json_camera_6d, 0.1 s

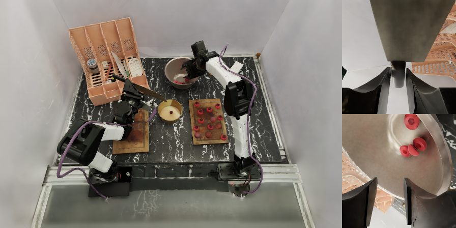R 79 -229 1091, -23 -1 97, 36 93 9, 41. L -202 -145 935, 13 -89 44, -30 39 87, 22. Camera 971, -1 -48 -88
{"right": {"position": [0.079, -0.229, 1.091], "rotation": [0.906, -0.367, 0.210, 0.356, 0.930, 0.089], "gripper": 0.041}, "left": {"position": [-0.202, -0.145, 0.935], "rotation": [0.944, 0.245, 0.221, -0.305, 0.389, 0.869], "gripper": 0.022}}

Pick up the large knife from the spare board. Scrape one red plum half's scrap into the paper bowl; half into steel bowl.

{"right": {"position": [0.083, -0.241, 1.091], "rotation": [0.910, -0.358, 0.210, 0.337, 0.932, 0.133], "gripper": 0.042}, "left": {"position": [-0.202, -0.145, 0.935], "rotation": [0.944, 0.244, 0.221, -0.304, 0.387, 0.871], "gripper": 0.000}}
